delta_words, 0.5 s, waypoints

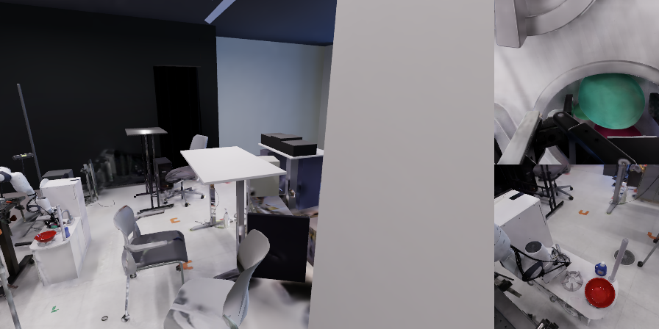R -1962 1284 2266, 9 99 10, -99 10 -9, 78. Camera 1276, 0 26 96, 100 0 0

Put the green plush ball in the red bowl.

R right 1 down 2 near 1 tipaway 0 open 1
